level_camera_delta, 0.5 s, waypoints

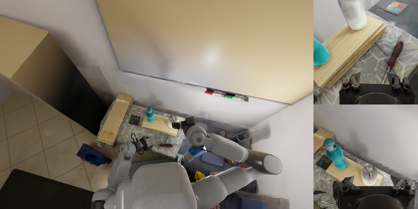R 135 984 353, -15 82 55, 96 0 26, 89. L -66 1244 273, 49 78 39, 44 16 -89, 65. Camera 1342, -1 90 43, 100 2 0

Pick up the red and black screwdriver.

L587537492480543520493
